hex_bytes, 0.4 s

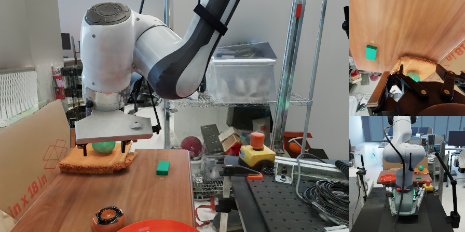R -167 263 604, -19 88 44, -94 -4 -33, 82. Camera 348, 0 28 96, 100 0 0

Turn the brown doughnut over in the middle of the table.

A2081A7207626FB70A0DE
